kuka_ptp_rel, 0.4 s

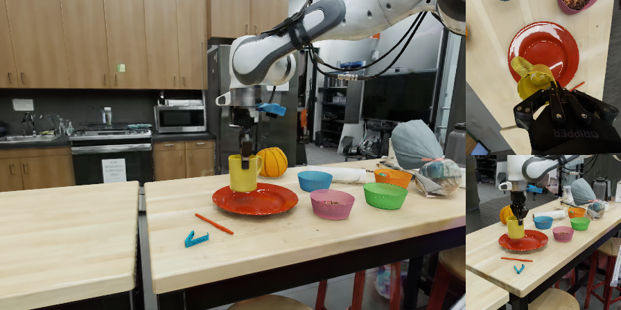R joints 3 6 12 -109 0 113 -44, 563 147 131, -3 1 -100, -85 53 3, 8. Camera -53 635 337, 79 -57 -22, -59 -81 -1

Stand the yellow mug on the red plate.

PTP_REL {A1 0.22, A2 -0.39, A3 -0.24, A4 -0.66, A5 -0.04, A6 0.46, A7 0.04}
GRIP(0.0)
